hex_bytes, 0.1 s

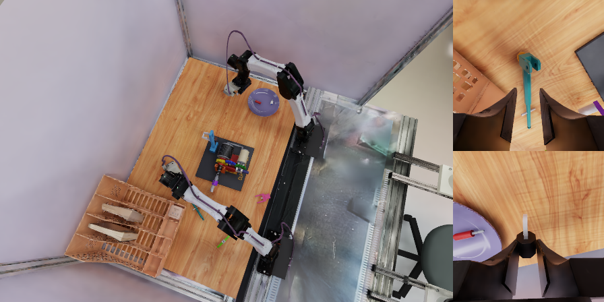R 83 1292 762, -16 97 -20, -79 -1 62, 26. L -205 1282 211, -18 94 29, 84 -1 55, 30. Camera 1349, 0 95 30, 100 0 0

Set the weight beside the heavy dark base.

800800800800800800FFF800800800800800800A76
